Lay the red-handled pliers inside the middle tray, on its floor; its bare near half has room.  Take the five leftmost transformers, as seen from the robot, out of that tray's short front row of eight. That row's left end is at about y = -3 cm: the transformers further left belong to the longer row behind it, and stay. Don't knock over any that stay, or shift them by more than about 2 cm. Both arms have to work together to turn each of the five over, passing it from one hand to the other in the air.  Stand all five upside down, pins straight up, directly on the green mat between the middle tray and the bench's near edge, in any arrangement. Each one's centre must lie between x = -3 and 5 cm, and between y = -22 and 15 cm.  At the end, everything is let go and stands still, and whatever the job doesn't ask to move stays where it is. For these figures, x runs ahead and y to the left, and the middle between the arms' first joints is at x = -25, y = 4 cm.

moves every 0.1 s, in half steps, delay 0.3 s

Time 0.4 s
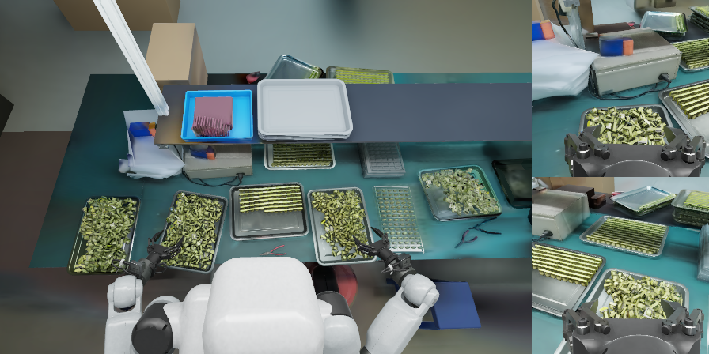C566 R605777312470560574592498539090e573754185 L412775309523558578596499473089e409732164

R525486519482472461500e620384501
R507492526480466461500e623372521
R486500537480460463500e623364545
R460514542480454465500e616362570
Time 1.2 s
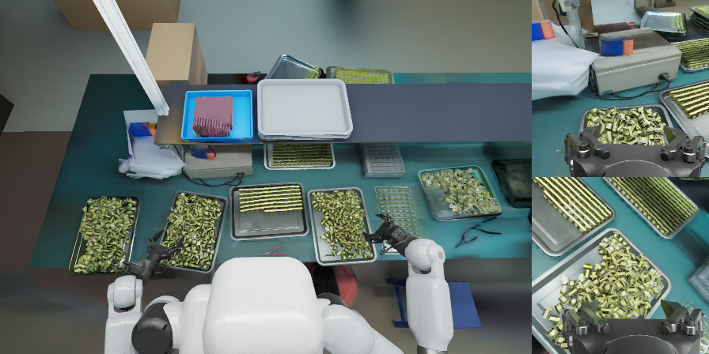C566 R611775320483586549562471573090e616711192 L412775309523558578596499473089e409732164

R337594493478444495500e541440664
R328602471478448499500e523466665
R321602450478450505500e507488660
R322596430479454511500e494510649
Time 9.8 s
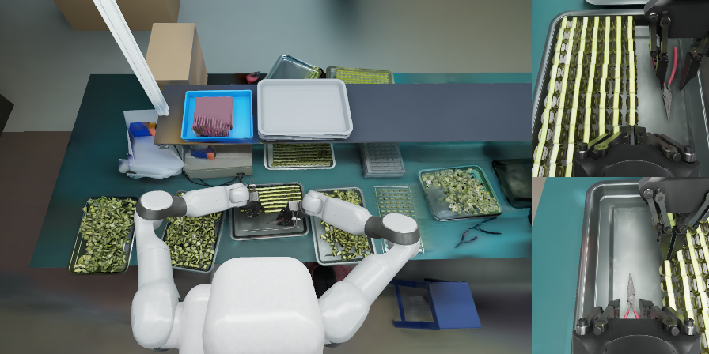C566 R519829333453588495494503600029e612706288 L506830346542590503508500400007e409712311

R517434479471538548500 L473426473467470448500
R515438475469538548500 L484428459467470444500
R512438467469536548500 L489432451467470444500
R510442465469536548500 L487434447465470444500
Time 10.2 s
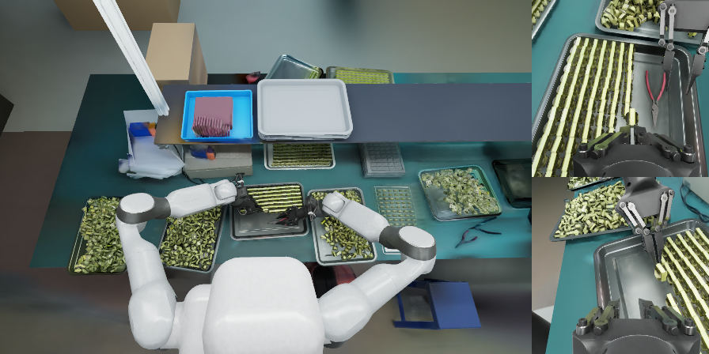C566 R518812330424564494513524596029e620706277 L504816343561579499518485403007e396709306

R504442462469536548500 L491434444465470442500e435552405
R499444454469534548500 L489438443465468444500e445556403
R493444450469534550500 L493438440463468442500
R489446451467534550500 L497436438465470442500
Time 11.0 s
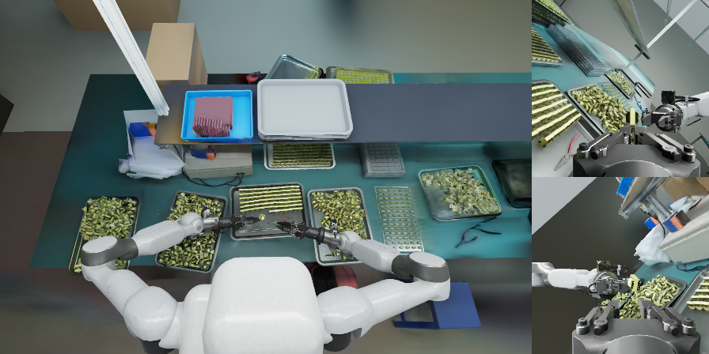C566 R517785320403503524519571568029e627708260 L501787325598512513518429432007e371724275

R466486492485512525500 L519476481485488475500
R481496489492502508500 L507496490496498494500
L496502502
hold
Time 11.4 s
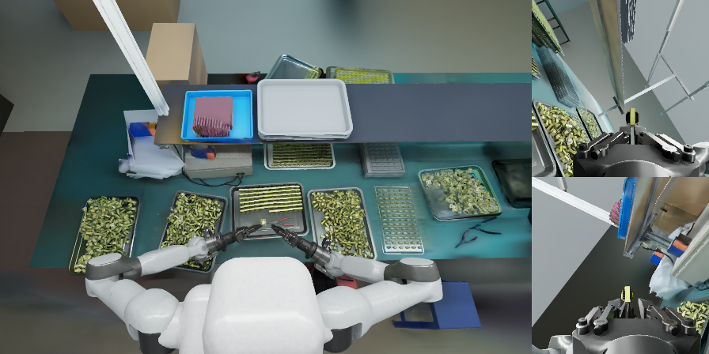C566 R510776315414479547505587549029e625716258 L504776316592480533498412452007e372734263

hold
hold
R489494511
R473490520
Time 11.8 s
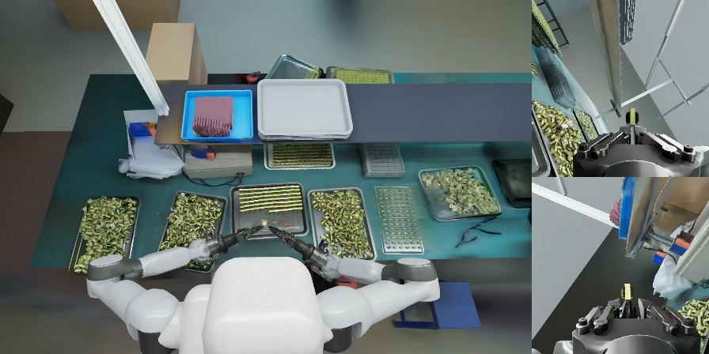C566 R509776315415478547504588547029e624718259 L504775315592479534497412453007e372735262

R469482522
R471482516
R482490509
R490492505
R494496502502500502483
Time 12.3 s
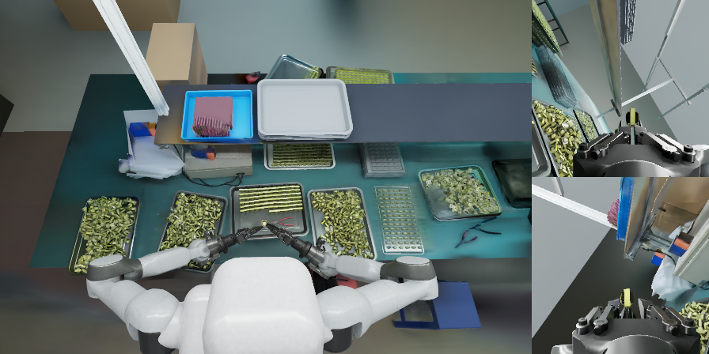C566 R505774318415479548504589546029e623718260 L504775315592479534497412453007e372735262

R496496502502500502483
R496500500500500500487
R498500500500498500494
R498498500500498500494
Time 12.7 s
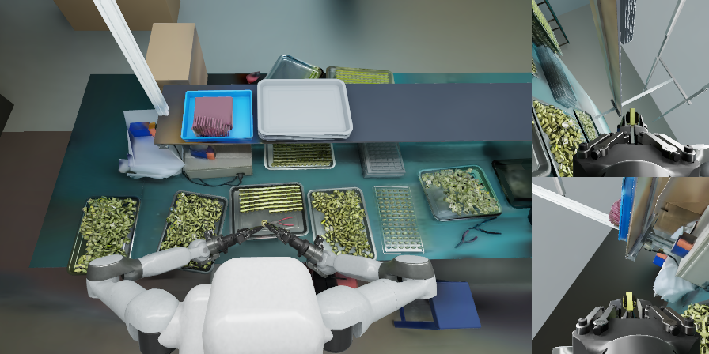C566 R503773319415478548504588547021e623719261 L504775315592479534497412453007e372735262

R500498500502500500494
R500498500502500500504 L500500500500500498509
L500500500500500500509
R509508489502498492500 L484514509505506512507
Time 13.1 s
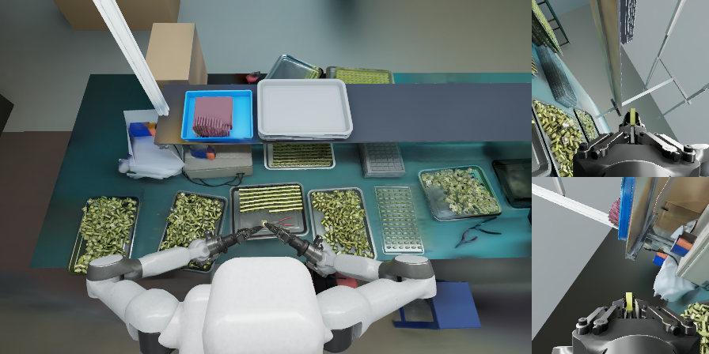C566 R503774319415478548504588547018e623719261 L504775315592479534497412453006e372735262

R519518479501496484500 L471524514511512523500
R524538467506492462500 L472540544524520543500
R518554459511488443500 L485554559533528556500
R514560463512488435500 L498548572537530558500
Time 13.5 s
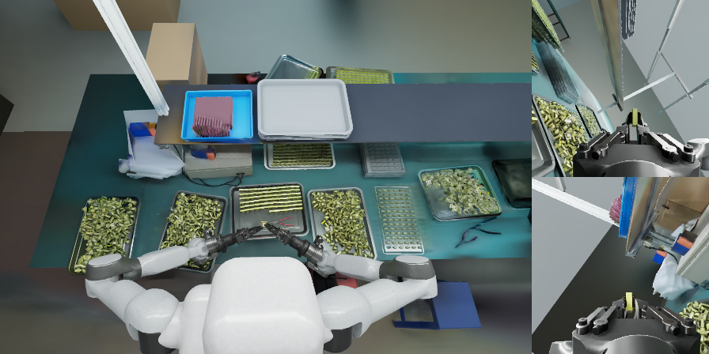C566 R504774317413481546506588548018e624717260 L503777315594483530500413451015e371733264

R506562466512488433500 L504550568535530558500e519474561
R498560470514486435500 L511552561535530558500e530482564
R492560472514486435500 L514550565535528556500
R489562477514486435500 L519554559535530558500
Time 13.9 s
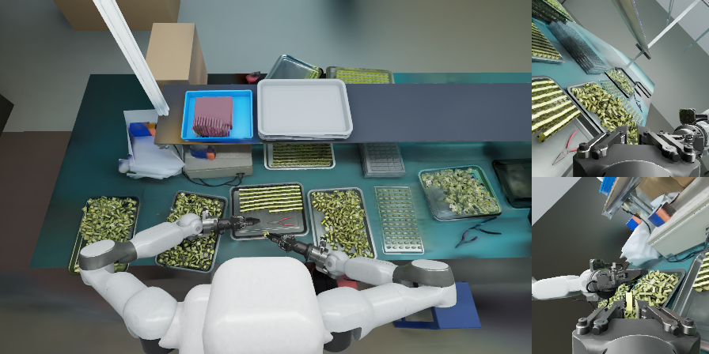C566 R505788308408515537535576555018e628706255 L500789325598517510520430432015e371725274

R485560477515484437500 L519560553535532558500
R481562479515484437500 L520562545533532558500
R475564479513484437500 L518568541533530560500
R469564480511482439500 L522570531533530558500e598478579
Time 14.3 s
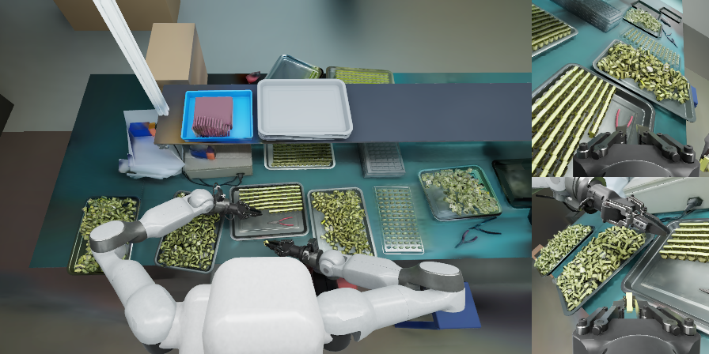C566 R506804303423556532560545566018e629702255 L503802337583556499526460412015e380720288

R465564482511480441500e418610605 L523572523533532558500
R463558486506486468500e434586568 L521568515520520535500
R461554486502492496500 L521562509507508512500
R492552494 L501562510e535510510
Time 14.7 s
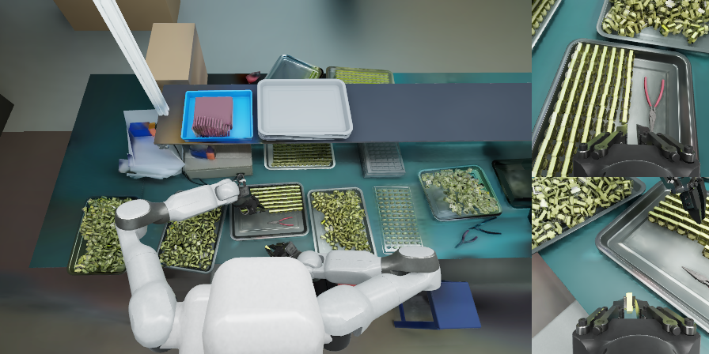C566 R507818300451582532567511574018e623711267 L506814344556583501518489402015e395715304

R502544494 L506552500e533506510
R500528496 L504532502
R500520498 L504518504
R500510498 L510510497
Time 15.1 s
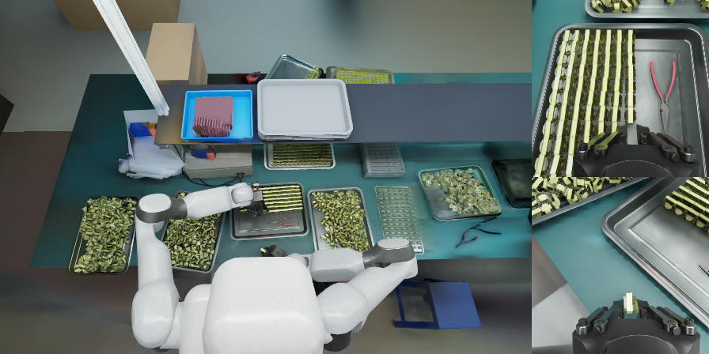C566 R502830299461586532562500578018e614724275 L511828346543590504510500400015e410717310

R502506498 L510506495
L506504496e511488509
Re496496508 L502504496e508486508
Re496496508
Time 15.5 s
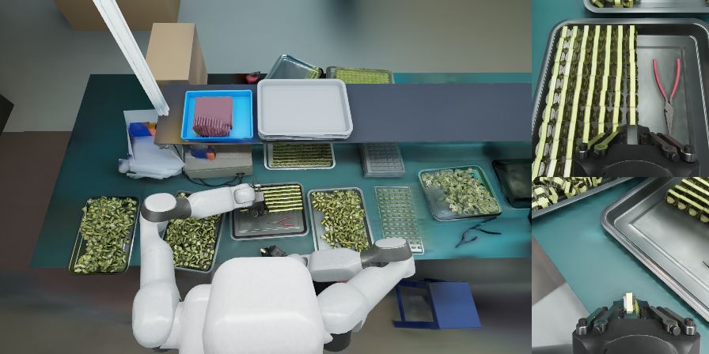C566 R502833299461587532562500578018e613725276 L512831347542591505510501401015e413717311

hold
hold
hold
hold
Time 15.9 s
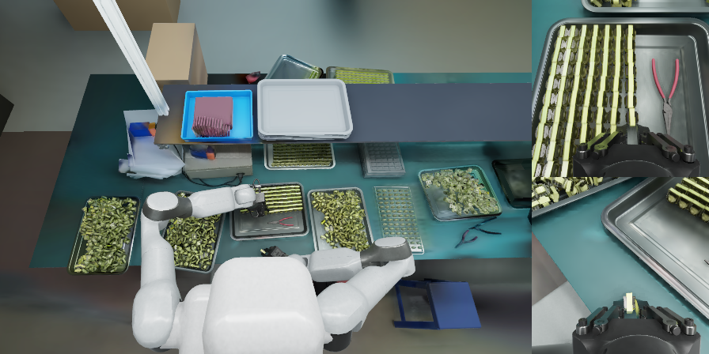C566 R502833298461587531562500578018e613725277 L512832346542591505510500401015e414716312

hold
hold
R500500500500500500514 L502498500500500500491
R500500500500500500512 L502498502500500500491
R500500500500500500509 L500500502500500500494
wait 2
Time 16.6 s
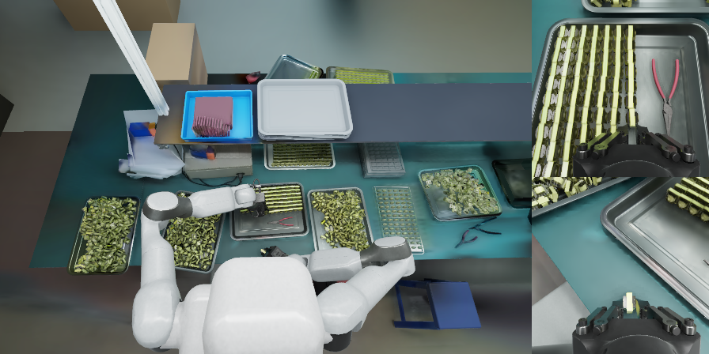C566 R502833299461587531562500578020e613725277 L512832346542591504510500401011e414716312

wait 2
R500484500 L496496498
R502468498500502502500 L494492498
R504444500495506522500 L490472497
R508434502492510542500 L490456497
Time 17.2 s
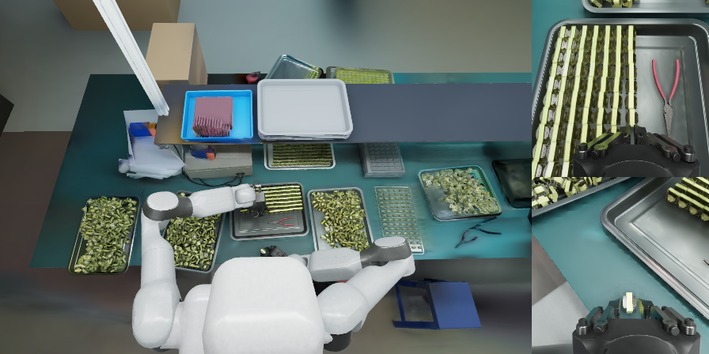C566 R502833299461587531562500578028e613725277 L512831346542591504510500400007e414716312

R531430512493514548500 L491434488487488475500e437470485
R539430512491516551500 L491422476473476451500e402488459
R543430516489516551500 L470426472469470446500
R545436520489516549500 L484426457469470442500
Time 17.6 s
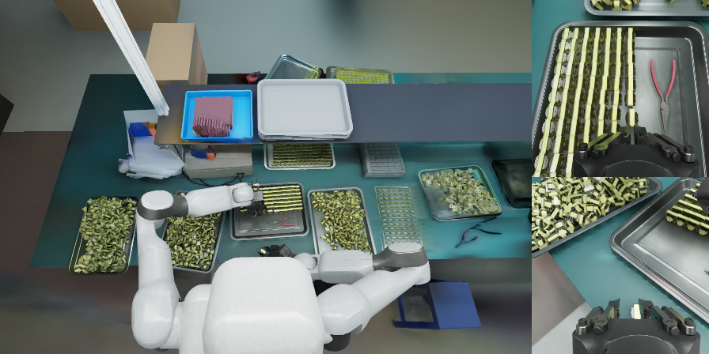C566 R500821298444577530563517575028e621715269 L511825345545589503511498401007e408713311

R543438522491516551500 L487428445467470442500
R541440520489516551500 L485430445465470442500
R539442522489514551500 L485430445467472442500
R535440526489514553500 L485434443467472442500e443552403
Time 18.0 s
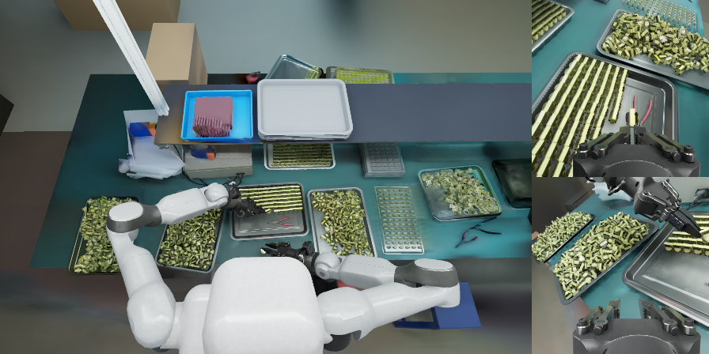C566 R504804300420551531557548567028e629703255 L507809339576565499525469408007e388714299

R530442528489514553500 L487436441467470442500e455554402
R522442527489512553500 L487436439465470442500
R510446530491510553500 L491434438465472442500
R500448536491512553500 L495434440467470442500
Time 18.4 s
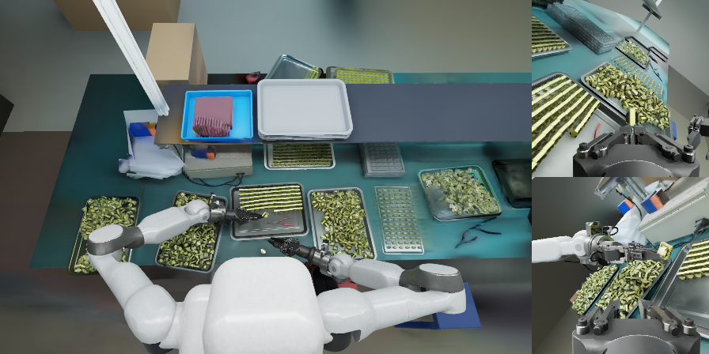C566 R510790306409519537539572557028e630702252 L504794329596528507523438425007e375722281

R482464531490510545500 L507444450471474450500
R469478522492506536500 L518454459474480455500e513554447
R476490509497502520500 L517470481487490475500e512538467
R488500499498500506500 L507492490496496492500
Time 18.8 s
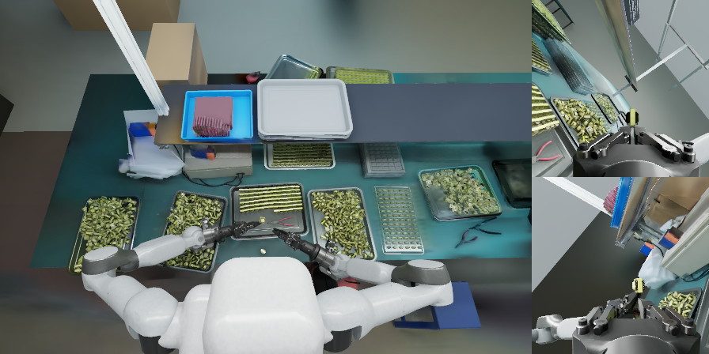C566 R512777313412488545513586549028e627710256 L502780319596490526507416446006e371730267

L498498502
hold
hold
hold
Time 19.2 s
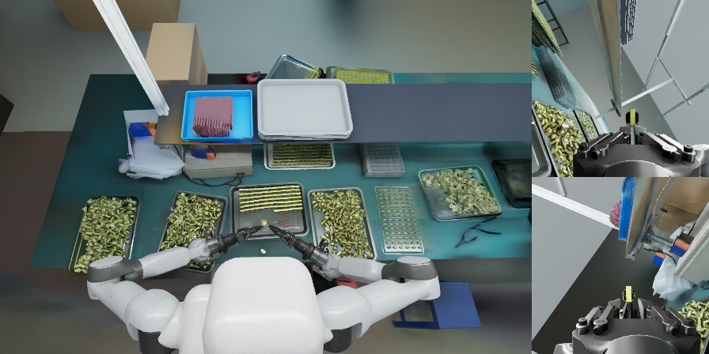C566 R509775315415478547504588547028e624717260 L504775316592479534497412453007e372736261

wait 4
R484496509
R471492518
R465486516
R471488514
R480492507
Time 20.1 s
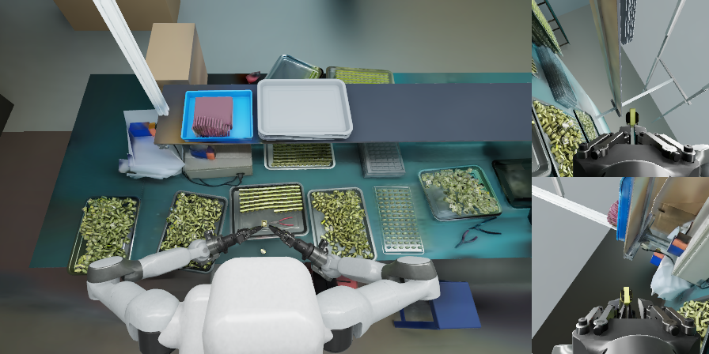C566 R508776316415479548504589546028e624717260 L504776315592479534497412453007e372736261

R488494505
R494496500502498500483
R496496500502498500483
R496498500500500500487
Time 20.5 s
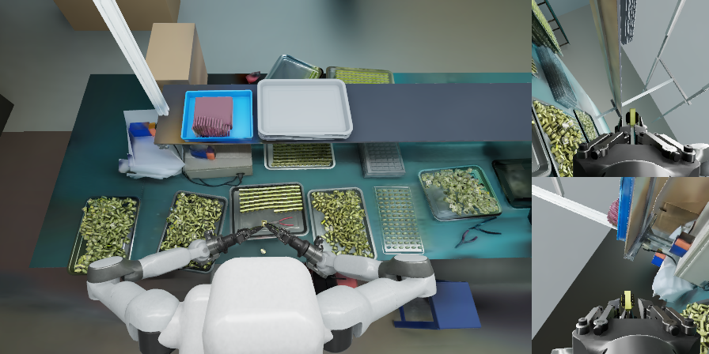C566 R503774319415479548504589546028e623719262 L504776315592479534497412453007e372736261

R498498500500500500494
R498498500500500502494
R498498500500500502494
R498500500500500500504 L500500500498502500509
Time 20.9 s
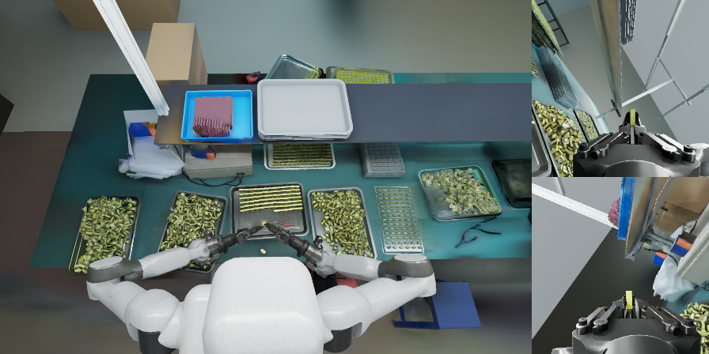C566 R503774319415479548504588547018e622719262 L504776315592479534497412453007e372736261

L500500500498502500509
R511506489502498492500 L488512509507506512507
R523514481503496484500 L475526519513512523500
R534538470508492462500 L481544549524520543500
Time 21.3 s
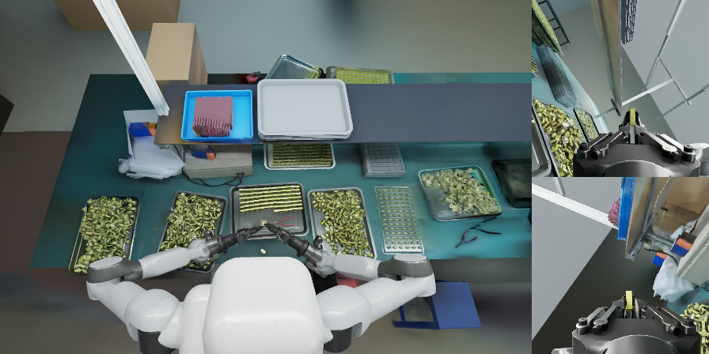C566 R503774319415478548504588547018e623718262 L504776315592479534497411454010e372736261

R534550458511488443500 L496556568533526556500
R534558464512488435500 L510548576537528558500
R530560466512488433500 L516550571535530560500e526476569
R522564471514486433500 L520554565535530560500e536482572
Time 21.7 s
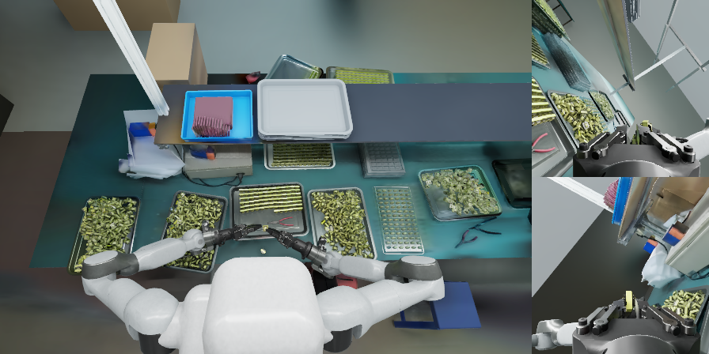C566 R505780313409494542518584551018e626712258 L502783319598497520509418443015e371731266

R516564471514486433500 L522548569535528558500
R509566477514486435500 L525554561535530558500
R503564478514486435500 L525558557535530558500
R499566480514486435500 L525564549533530560500
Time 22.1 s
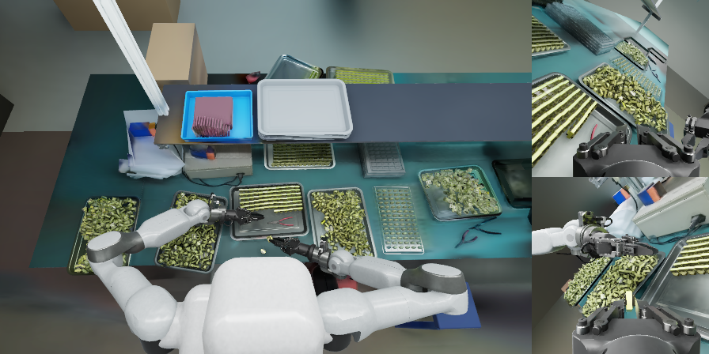C566 R510796305413536533549562561018e630700251 L505795331593537503525444421015e377725281

R487564479513484437500 L522566543533530560500
R481566481511482439500 L524570537535532560500
R475566483511480439500 L522574531535530560500
R473562485506486468500e450582571 L521568521520518535500
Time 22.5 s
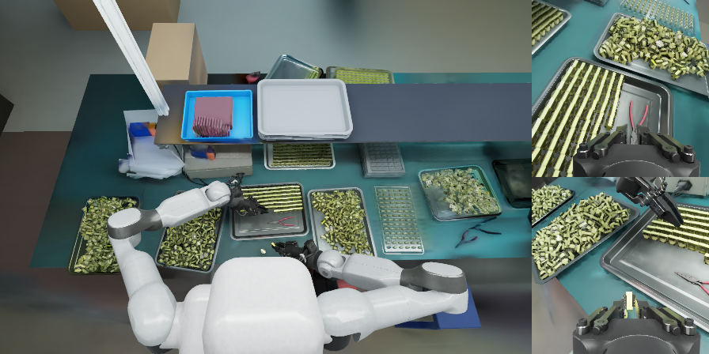C566 R514812301438572532566526571018e629701254 L511809341569573498522477405015e392719299

R463554484502492496500e466556534 L519562513507506512500
R498554492 L497560514e534508508
R502542494 L504550504e531504508
R502528496 L502530506
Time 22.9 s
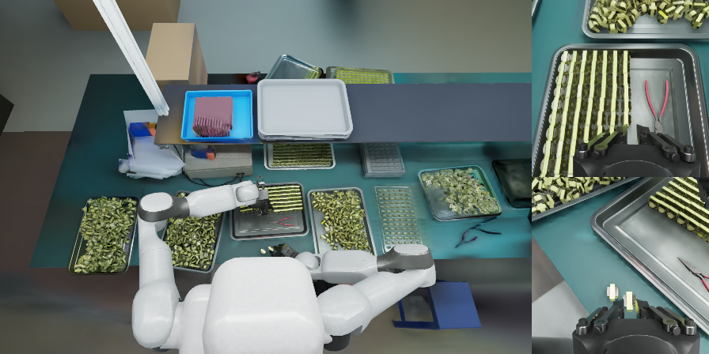C566 R511825300461586532563500578018e621715269 L517822346543590504509500400015e412716311

R502522496 L502518508
R502512496 L504510502
R504508496 L506506502
R502504498 L502502502e510488507
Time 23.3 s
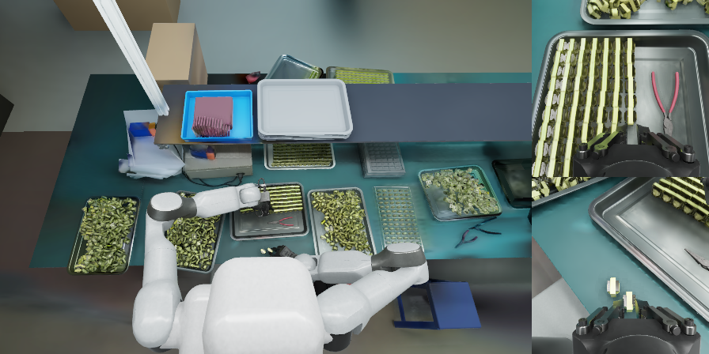C566 R511832299461586532563499578018e619719271 L518830347542591505509501400015e417718312

R504504498 Le508488508
R504504498 L496500504
R504504498 L498498504
R504502498
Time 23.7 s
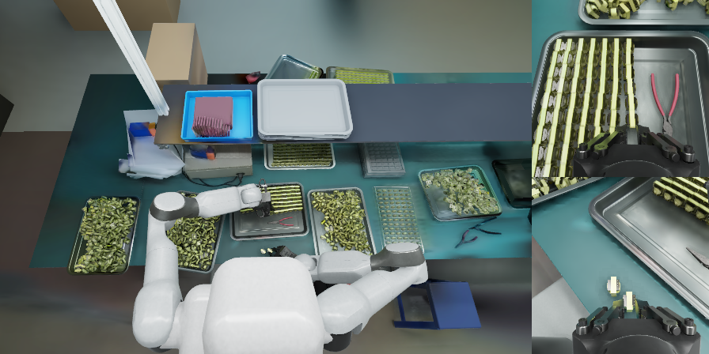C566 R511832299461586532563500578018e618719271 L519832346542590504509500400015e419718313

R502502500
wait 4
R500500500500500500514 L500502500500500500491
R500500500500500500512 L500502500500500500491
R500500500500500500509 L500500500500500500494
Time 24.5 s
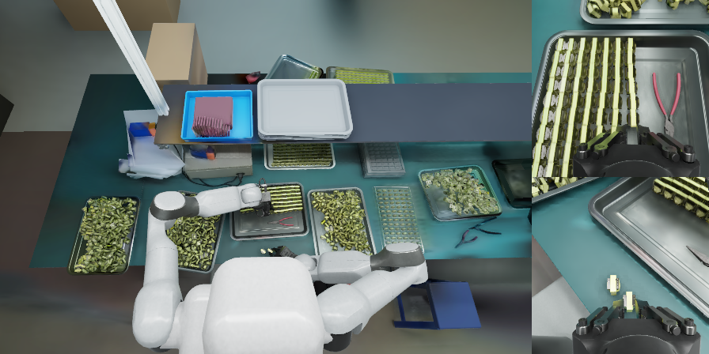C566 R511833299461587532563500578018e618719271 L519831347542591504509500400015e419717313

hold
hold
hold
hold
